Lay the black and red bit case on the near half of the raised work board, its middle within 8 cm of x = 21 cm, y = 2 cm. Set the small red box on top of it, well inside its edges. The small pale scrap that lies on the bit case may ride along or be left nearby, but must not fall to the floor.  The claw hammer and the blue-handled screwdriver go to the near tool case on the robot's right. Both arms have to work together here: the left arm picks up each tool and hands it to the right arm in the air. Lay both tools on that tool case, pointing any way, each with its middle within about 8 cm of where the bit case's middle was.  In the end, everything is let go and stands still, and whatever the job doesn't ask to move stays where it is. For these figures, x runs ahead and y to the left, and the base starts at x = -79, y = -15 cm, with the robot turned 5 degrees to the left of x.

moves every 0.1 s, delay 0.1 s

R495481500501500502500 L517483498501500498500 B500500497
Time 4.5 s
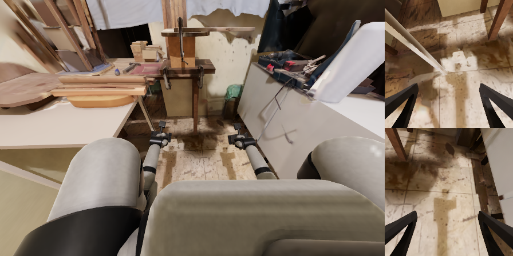C544 R582661383512566574598480502089e574606267 L444656385487564576598519501089e456606267

R489462501503500505500 L535467496501500495500
R488448503505501506500 L544453497502501494500
R491450501504501505500 L543455495501501494500
R495453499503501504500 L534455493501500495500e521506499
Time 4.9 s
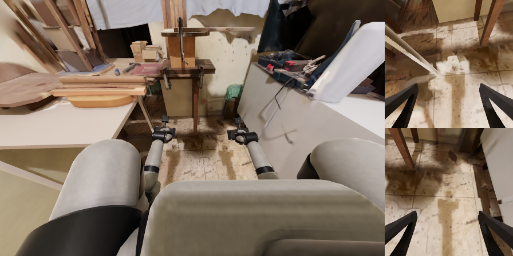C544 R578646384508564576599485502089e574607265 L455641385490563577599515501089e459607266

R494454499503501504500 L532454493500500495500e524505503
R496452500504501504500e492502503 L530449495501500495500
R496450500504501504500e490501506 L528447496501501496500
R495449501504501505500 L521442497501500497500
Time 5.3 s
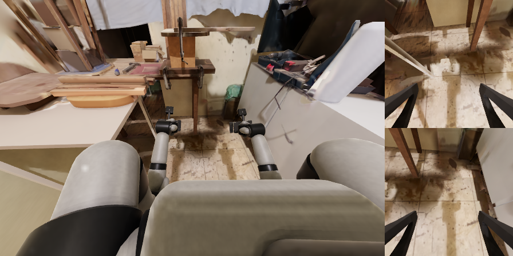C544 R576625383507561579599490499089e573607266 L467620381493563577600509502089e466608268

R496449501504501504500 L519439498502501497500
R498446503505501504500 L516438498502501497478
R498446502505501504500 L513439497501501497477e514485528
R500446501505501504500 L509438497501501497481
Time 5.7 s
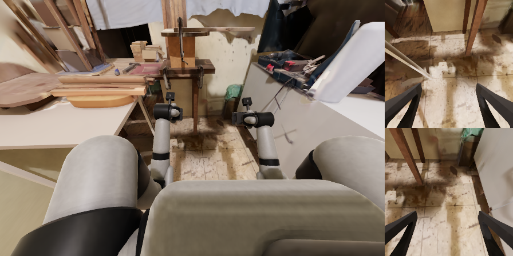C544 R575606382505558581600494497089e571605270 L471597380494563577600506502065e469603276

R500446501505501503500 L507438498505502497495
R501465501503501502500 L499459496500500500500
R502461501503501502500 L497460496502501500500
R502474499 L499472496499501500500
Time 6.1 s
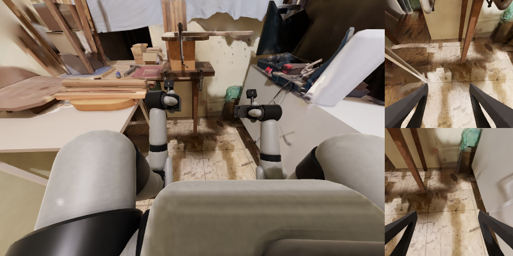C545 R573595383504555584600497497089e568601272 L471583379498559580600502501060e467597280

R502484500 L500483496496500501500
R502474499502501502500 L499472496500500500500
R501479498 L499476495497500500500
R503465500503502502500 L496463496502501500500
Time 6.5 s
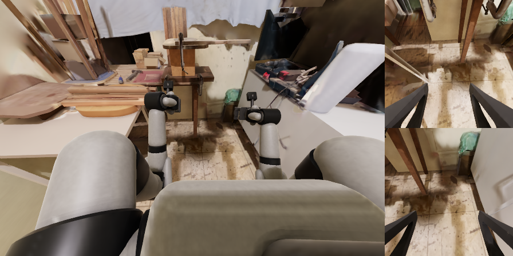C544 R574593383505554584600498495089e567598271 L471578380498559581600502500060e466593281

R503474499502502502500 L497473496499501499500
R503483500 L498484496496500500500
R504474499502501502500 L499473495499501499500
R504479498 L497477495497500500500
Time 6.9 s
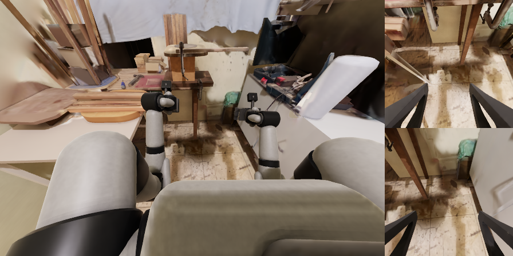C544 R577599387504552585600500495089e569603273 L471584381498560580600501502060e468597283

R506465499502502502500 L491463494501501500500
R504474499 L494473494497500500500
R506464499503502502500 L488464494501501501500
R504475499 L495475495498501500500
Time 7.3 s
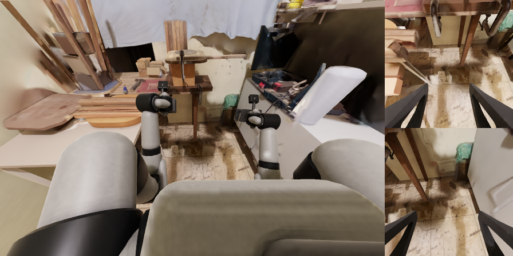C545 R579600381507550586600502491089e567604265 L469582375501559581600500499060e465598277

R503484500 L496485496496499501500
R505475498501501502500 L491474495498500500500
R504481498 L492478494497500500500
R507465499502502502500 L483466493500500501500
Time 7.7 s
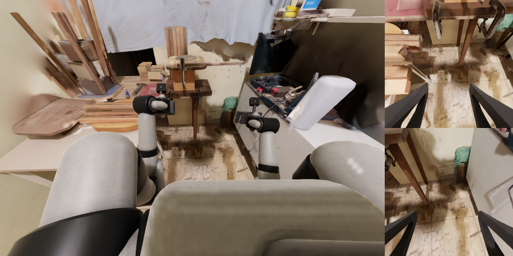C545 R576603384508549587599503490089e563606267 L459585377499560580600500501060e458599279

R504473500502501502500 L494474494498501500500
R508466498503502502500 L482466493500501501500
R506476498502501502500 L490477494497500500500
R510467498502502502500 L480468492497499501500
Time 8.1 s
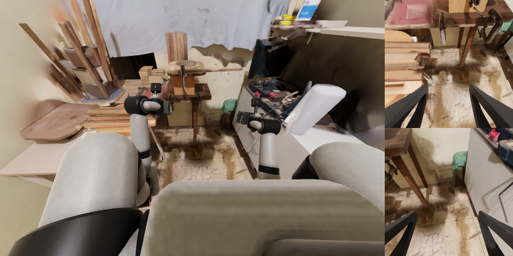C545 R584600381511546588599504486089e565603263 L458581374500560580600500500060e455595275

R511456498503503503500 L477460491500503500500
R510466498503503503500 L478469492497500501500
R509462499504502503500 L481467492497500501500
R512456498503503503500 L476460490
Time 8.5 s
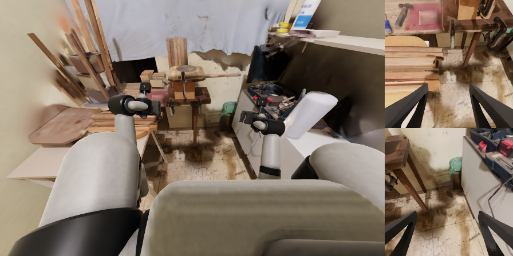C545 R586600380511543589598508484089e565606263 L451581369502560580600498498060e447595271

R519449496503504503500 L458453488
R519444497504504503500 L459456488497500501500
R520443498505504503500 L459456488
R520446497504505503500 L456458488
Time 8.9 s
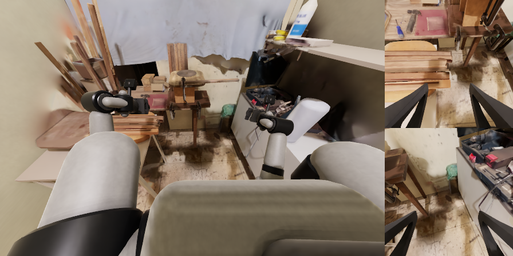C545 R595592379516542589597511478089e564603266 L437573367502561579600498498060e437588270

R521447498504505502500 L456461489
R521450498504504502500 L456464489498501502500
R522451498504504502500 L457464488
R521450498503504501500 L459461489
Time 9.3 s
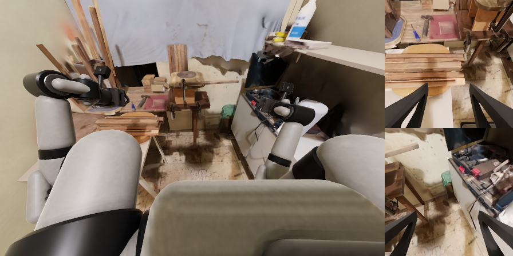C545 R604577376524539589594514469089e563601276 L414561363502562579600499497060e418575267

R520449499503503501500 L460459490
R511466501503501501500 L478477494
R503485501 L493494498
R498503501 L504507501
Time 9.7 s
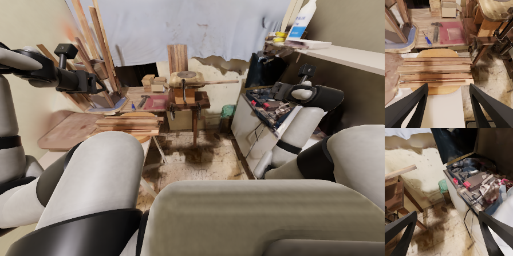C545 R609563376527536589593515466089e566596284 L403548360502561579600500498060e410563263

R499503501 L502506501e498497496
R499501501 L502504501e498497496
R498501501 L500504500
hold
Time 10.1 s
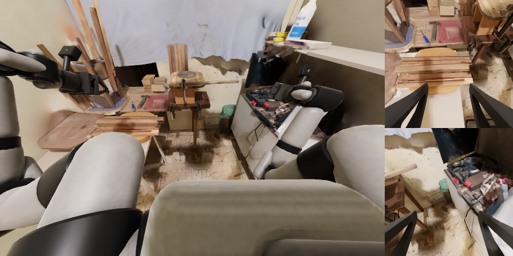C545 R609563376526536589593515466089e566596284 L405550360503562579600500496060e410562262

hold
hold
hold
hold
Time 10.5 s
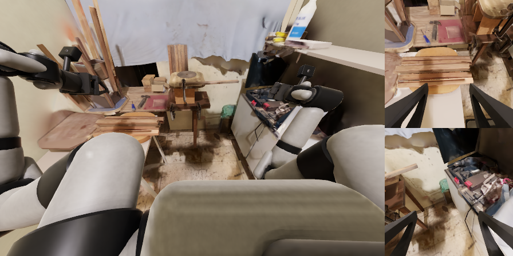C545 R609564376526537589593516467089e566596284 L404550360503562578600500497060e410562262

hold
B505500500
B510500500
B515500501
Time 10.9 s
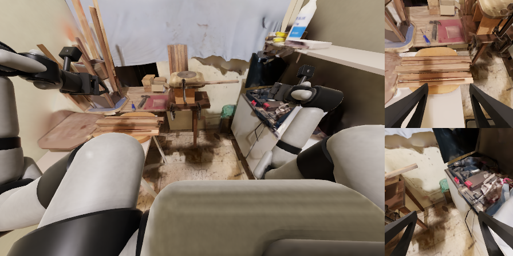C545 R609564376526537589593516467089e566596285 L404550361503562578600500497060e410562263

B518501501
B519501500
B519501500
B519501500
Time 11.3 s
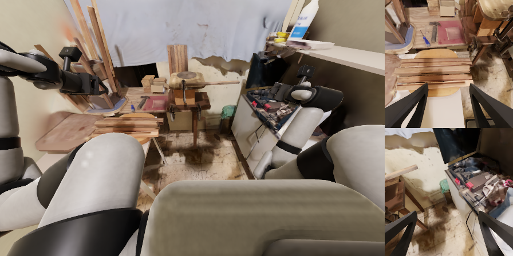C545 R611569378525537590593516468089e570601285 L407555360502562578600500498060e414567261

B519501500
B519501500
B519501500
B519501500
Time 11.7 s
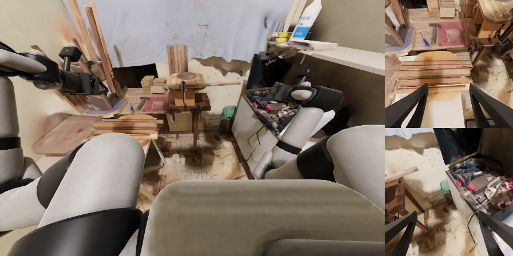C545 R609566375525537590593516468089e567598282 L405552357502562578600500498060e411564259

B519501500
B519501501
B519501501
B519501500
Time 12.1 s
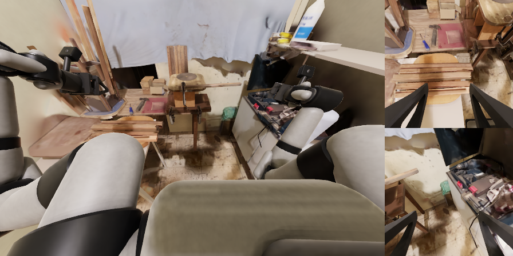C545 R612562379525537590593516468089e571595286 L408549360502562578600500498060e415561261

B519501500
B519501500
B519501500
B519501500
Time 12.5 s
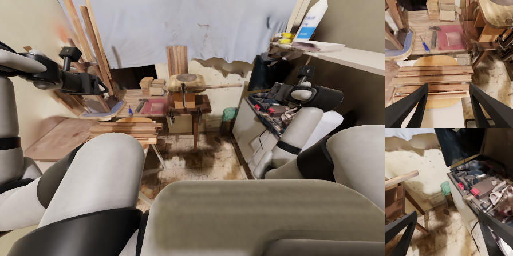C545 R609563376526537589593516466089e566595283 L404550360503562578600500496060e410562262

B519501500
B519501501
B519501501
B519501500
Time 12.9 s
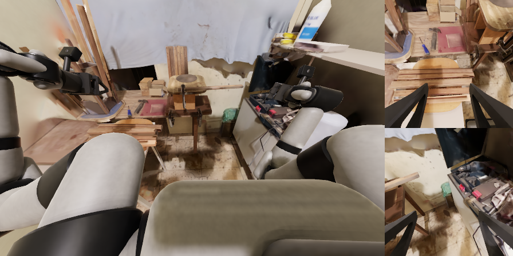C545 R609566377524537590594516468089e568599284 L405553357501562578600500499060e412565259

B519501500
B519501500
B519501500
B519501500
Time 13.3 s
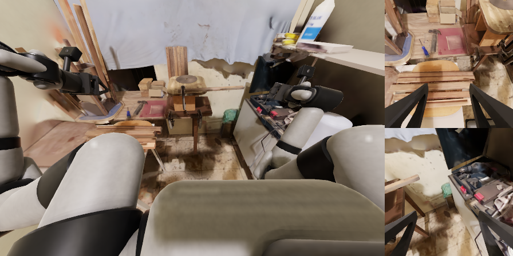C545 R611563380523537590594516469089e571595287 L407549359500562578600500499060e416561260

B519501500
B519501500
B519501500
B519501500
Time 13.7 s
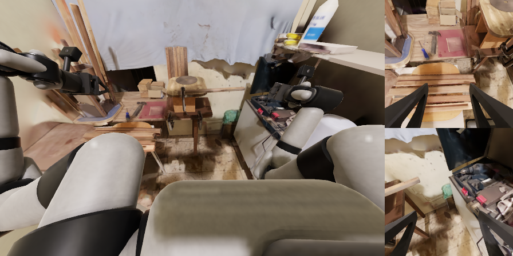C545 R607564378524537590594516468089e566596285 L403550358501562578600500499060e410562260

B519501500
B519501501
B519501501
B519501500
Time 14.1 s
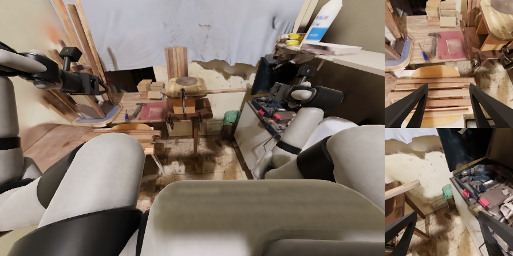C545 R608562378524537590594516469089e567594285 L404549357501562578600500499060e412561259

B520501500
B520501500
B520501500
B519501500
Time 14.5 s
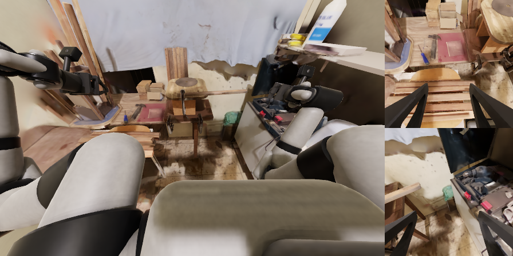C545 R611562380525537590593516468089e569594287 L407549361502562578600500498060e414561263

B519501500
B519501500
B519501501
B519501501
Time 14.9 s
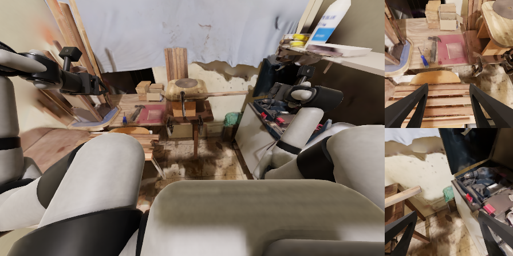C545 R609565376525537590593516467089e567597283 L404551358502562578600500498060e411563260

B519501500
B519501500
B519501500
B519501501
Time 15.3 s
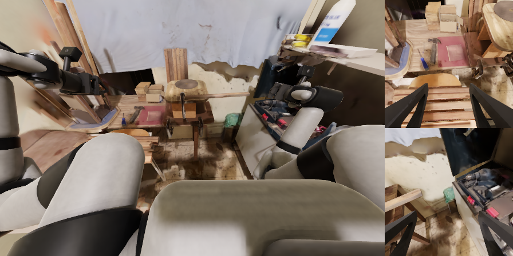C545 R608565378525537590593516468089e567597285 L404551359502562578600500498060e411563261

B519501501
B519501500
B519501500
B519501500
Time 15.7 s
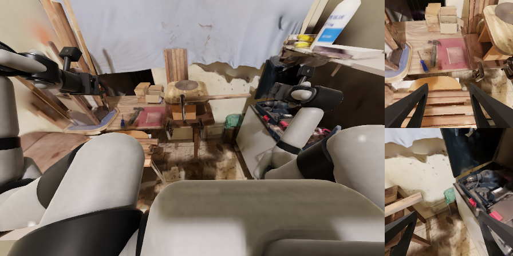C545 R605566381524537590594516469089e564599287 L401553360501562578600500499060e408565262

B519501501
B519501501
B519501500
B519501500
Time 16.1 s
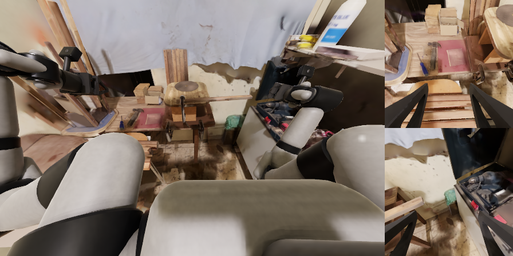C545 R609565378525537589593516467089e566597285 L404551361502562578600500497060e410563262

B519501500
B519501501
B519501501
B519501500
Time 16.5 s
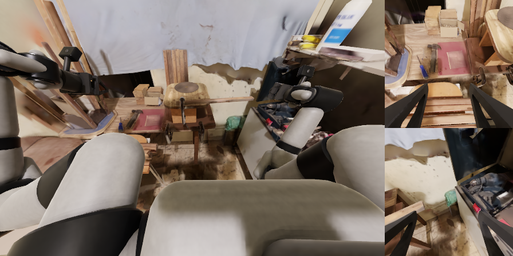C545 R610565377525537590593516468089e568597284 L406551359502562578600500498060e412563260

B519501500
B519501501
B519501501
B519501500
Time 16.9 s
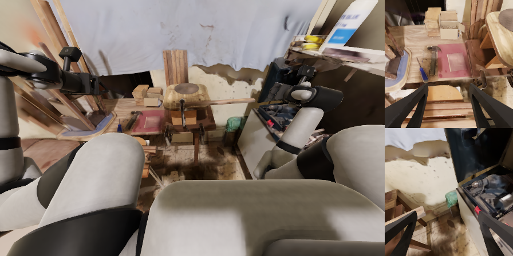C545 R610565376524537590594516468089e569597283 L406551356501562578600500498060e413563258

B519501500
B519501500
B519501500
B519501501
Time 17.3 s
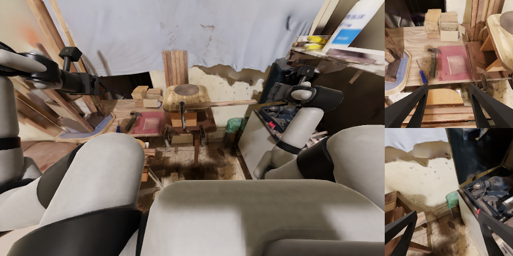C545 R607563379524537590594516468089e566596286 L402550359501562578600500498060e410562261

B519501501
B519501500
B519501500
B519501501
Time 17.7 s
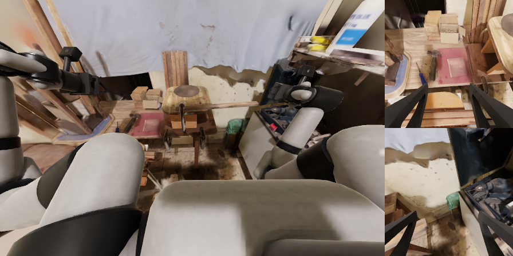C545 R608565379524537590594516468089e567597285 L404551359501562578600500498060e411563261

B519501500
B519501500
B519501501
B519501501
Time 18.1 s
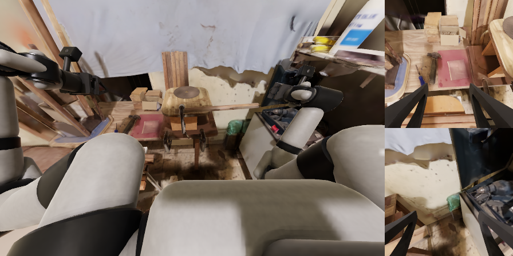C544 R604562380525537590593516468089e562594287 L399548362502562578600500498060e406560264

B519501500
B519501500
B519501500
B519501500
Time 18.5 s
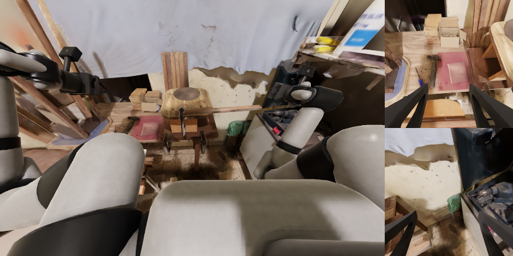C545 R610567378525537590593516468089e568599285 L405553360502562578600500498060e412565261

B520501501
B519501501
B519501500
B519501500
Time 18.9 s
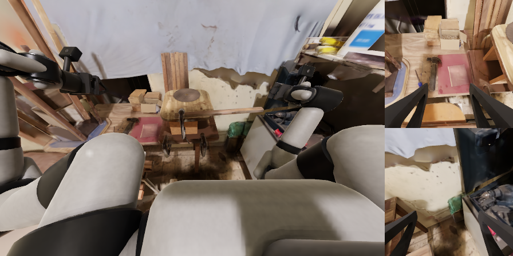C545 R608565377525537590593516468089e567597284 L404551358502562578600500498060e411563260

B519501501
B519501500
B519501500
B519501501
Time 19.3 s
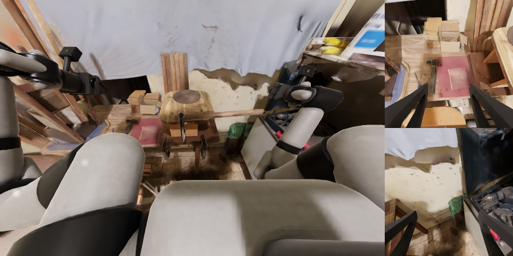C545 R608563379524537590594516468089e567595286 L404549359501562578600500499060e411561261

B519501501
B519501500
B519501500
B519501501
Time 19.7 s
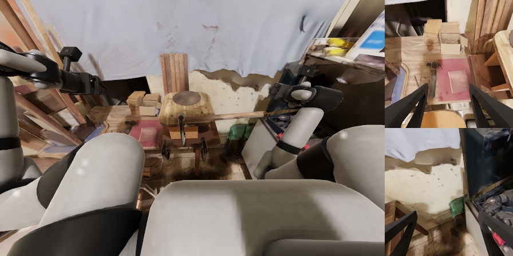C545 R610564377525537590593516468089e568596284 L405550359502562578600500498060e412562261

B519501500
B520501500
B520501501
B520501501
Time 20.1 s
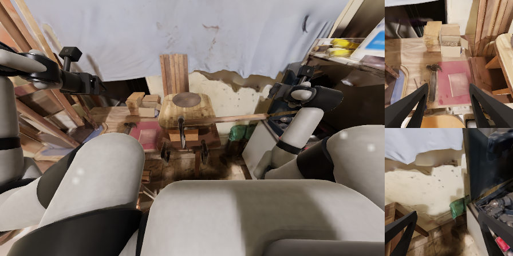C545 R606563379524537590593516468089e565595286 L402549360501562578600500498060e409561262

B519501500
B519501500
B519501500
B519501500
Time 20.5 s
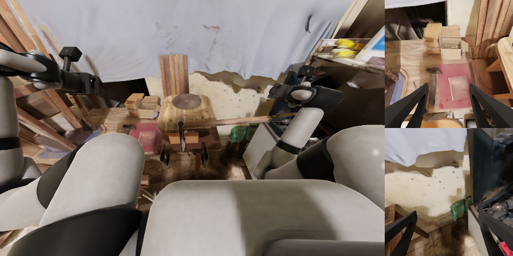C545 R608564379524537590594516469089e567597285 L404551358501562578600500499060e412563259

B519501501
B519501501
B519501500
B519501500
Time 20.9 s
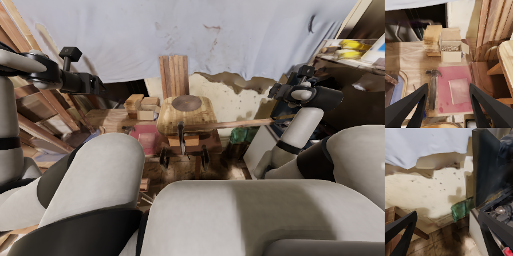C544 R613563380525537590593516468089e571596287 L409550362502562578600500498060e415562263

B519501500
B519501501
B519501501
B514500500
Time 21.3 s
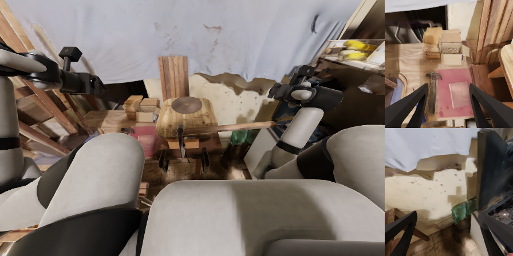C544 R606566380525537590593516468089e565598287 L402552363502562578600500498060e408564264

B509500500
hold
hold
hold
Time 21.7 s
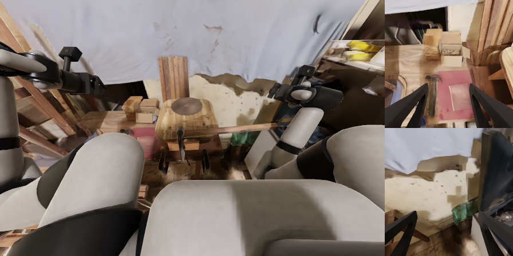C545 R608563377524537590594516468089e567595284 L404549357501562578600500498060e412562258

hold
R512508500501502503500 L496506496499499500500
R524516500501504507500 L492513491499498500500
R531522499501506509500 L489518489499497500500
R528521499502505508500 L490519489499497500500
R527518499503505508500 L491518490499497499500e499505481
